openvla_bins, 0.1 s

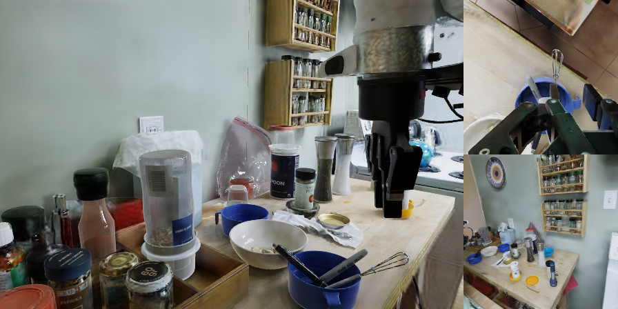R 208 65 413, 7 98 18, -16 19 -97, 32. Camera 306, 1 -98 -19

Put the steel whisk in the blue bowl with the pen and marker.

done
